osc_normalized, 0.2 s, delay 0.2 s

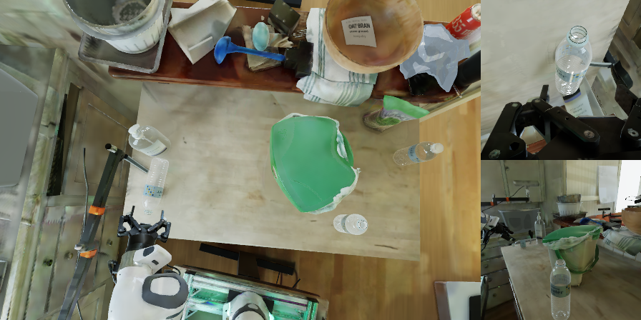R 289 396 104, 70 26 -66, -5 94 33, 85. Camera 384 120 995, 14 3 -99, 23 -97 0

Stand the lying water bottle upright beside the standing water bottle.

[0.070, 0.039, -0.116, 0.000, 0.004, -0.004, -0.92]
